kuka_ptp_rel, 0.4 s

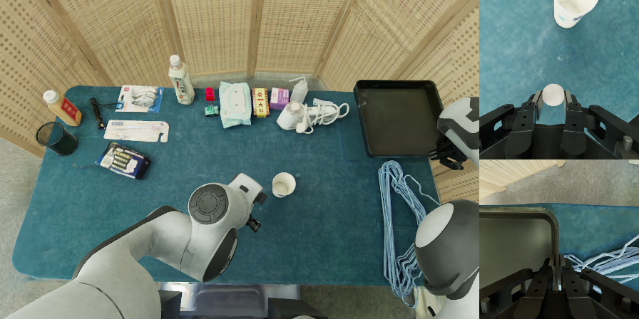R joints -22 33 -15 -100 19 136 -9, 558 -644 127, 12 2 -99, -99 -9 -12, 4. L joints 6 -4 -51 -156 -26 164 -31, 333 -51 126, 10 -20 -97, -57 -82 11, 26. Camera 217 -39 882, 35 1 -94, 6 -100 1

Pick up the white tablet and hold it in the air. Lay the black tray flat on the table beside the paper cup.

R: PTP_REL {A1 2.22, A2 -17.85, A3 -1.96, A4 -25.07, A5 -3.51, A6 8.13, A7 -0.50}
R: GRIP(0.0)
L: PTP_REL {A1 1.44, A2 -8.50, A3 21.52, A4 -2.98, A5 -21.28, A6 -17.65, A7 43.98}
L: GRIP(0.0)
